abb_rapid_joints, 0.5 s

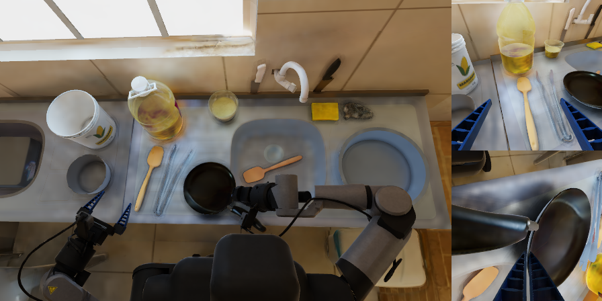R joints -77 -62 79 -131 111 -43 15, 285 25 27, 9 58 -81, 19 79 58, 3. L joints 27 22 69 -122 -67 -80 -37, 244 418 166, 89 -36 -26, -37 -93 0, 101. Camera 150 -15 1054, 29 7 -95, 2 -100 -7
T_ROB_R: MoveAbsJ [-76.7,-62.5,79.4,-130.5,111.2,-43.3,14.6], vmax, fine, tool0;
T_ROB_R: g_MoveTo 2.9;
T_ROB_L: MoveAbsJ [26.7,22.2,68.8,-121.8,-66.8,-80.2,-36.7], vmax, fine, tool0;
T_ROB_L: g_MoveTo 101.0;

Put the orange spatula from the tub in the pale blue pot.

T_ROB_R: MoveAbsJ [-76.9,-62.4,79.3,-130.7,111.4,-43.9,15.1], vmax, fine, tool0;
T_ROB_R: g_MoveTo 29.8;
